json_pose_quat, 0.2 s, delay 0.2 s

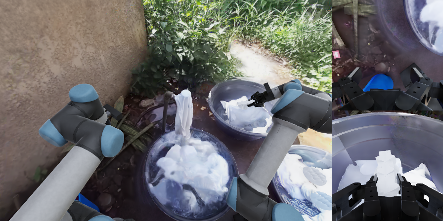R 708 -533 198, 14 76 -64, 98 -18 0, 30. L 322 331 417, -4 0 -100, -66 -75 2, 85. Camera -46 80 1026, 66 -1 -75, -5 -100 -3
{"right": {"position": [0.708, -0.533, 0.198], "rotation": [0.271, -0.695, -0.580, -0.326], "gripper": 0.030}, "left": {"position": [0.322, 0.331, 0.417], "rotation": [0.007, 0.936, -0.350, -0.017], "gripper": 0.085}}

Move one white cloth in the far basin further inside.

{"right": {"position": [0.703, -0.532, 0.193], "rotation": [0.272, -0.695, -0.580, -0.327], "gripper": 0.000}}
